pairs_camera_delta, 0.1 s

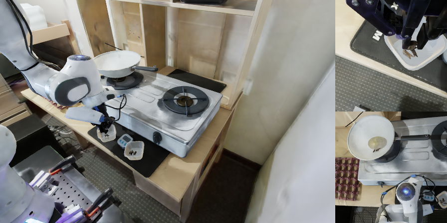R -291 85 771, -2 76 65, 97 17 -17, 17. Camera 624, -1 -76 -65

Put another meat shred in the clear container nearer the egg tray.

position x=+7 y=+6 z=+9 rotation rx=+0.1 ry=+0.3 rz=-1.6 grip=-1
